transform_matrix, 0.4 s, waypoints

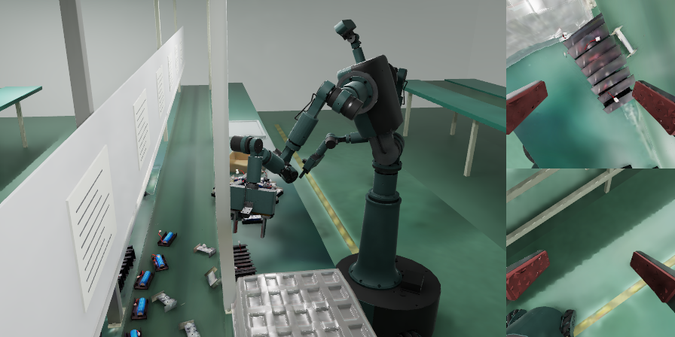R 578 -389 -100, 52 2 -86, -3 -100 -5, 86. L 331 773 136, -4 26 -97, 99 13 0, 86. Base. Camera -269 1909 822, 43 -83 -34, -89 -46 0
right matrix: 0.856 -0.030 0.516 0.578 -0.050 -0.998 0.024 -0.389 0.514 -0.046 -0.857 -0.100; gripper: 0.086
left matrix: -0.125 0.992 -0.036 0.331 0.958 0.130 0.256 0.773 0.259 -0.003 -0.966 0.136; gripper: 0.086
base: 0.000 0.000 0.000

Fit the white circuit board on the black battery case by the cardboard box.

right matrix: 0.856 -0.031 0.516 0.578 -0.050 -0.998 0.024 -0.389 0.514 -0.046 -0.856 -0.100
left matrix: -0.123 0.992 -0.036 0.330 0.958 0.128 0.257 0.773 0.259 -0.003 -0.966 0.136
base: 0.018 0.009 -0.036
